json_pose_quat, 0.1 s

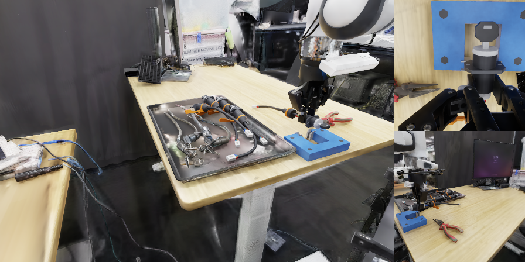R 425 -73 70, -4 -1 -100, 36 93 -2, 27. Camera 206 534 346, 66 -58 -48, -67 -74 -3
{"arm": {"position": [0.425, -0.073, 0.070], "rotation": [0.017, -0.183, -0.983, 0.009], "gripper": 0.027}}

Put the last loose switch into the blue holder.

{"arm": {"position": [0.437, -0.075, 0.071], "rotation": [0.008, -0.183, -0.983, 0.008], "gripper": 0.000}}
